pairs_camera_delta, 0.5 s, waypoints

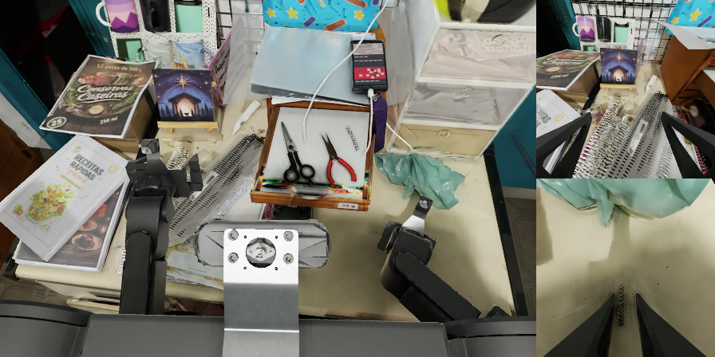R 314 143 861, 29 6 95, 87 39 -29, 29. L -207 -41 806, 4 -60 80, 100 -2 -7, 99. Camera 841, -4 -52 -85

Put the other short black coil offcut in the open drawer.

R: position x=-7 y=+6 z=+2 rotation rx=-0.8 ry=-0.9 rz=+0.8 grip=+1
